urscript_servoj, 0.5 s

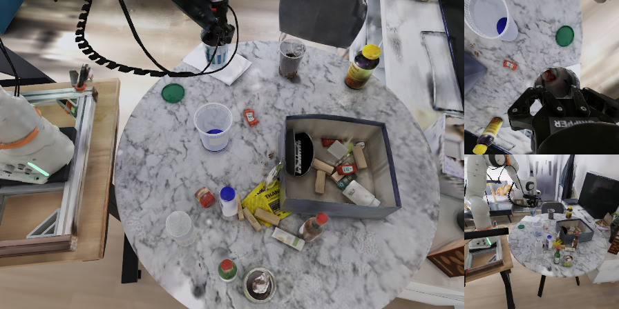R joints 22 18 9 -119 -2 138 -6, 496 306 211, -2 2 -100, -62 78 3, 49. Camera 489 -434 880, 4 45 -89, 100 -7 0
servoj([0.3925, 0.3092, 0.1534, -2.0827, -0.0415, 2.4086, -0.1109])
rq_move(112)

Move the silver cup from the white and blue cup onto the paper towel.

servoj([0.5339, 0.6810, 0.1262, -1.7231, -0.1380, 2.4191, 0.0372])
rq_move(113)
